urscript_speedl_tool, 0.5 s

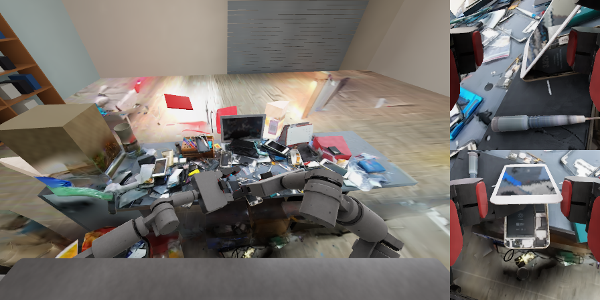R 141 643 466, -19 81 55, 94 0 34, 95. L 93 691 532, 75 38 54, 38 42 -82, 106. Base. Camera 756, 0 66 75, 100 0 0

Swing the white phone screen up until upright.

speedl(in_tool([0.003, 0.002, 0.000, 0.00, 0.01, 0.01]), a=5) # right
rq_move(75) # right
speedl(in_tool([0.000, 0.000, 0.000, 0.00, 0.00, 0.00]), a=5) # left
rq_move(0) # left
set_base([0.000, 0.000, 0.000])
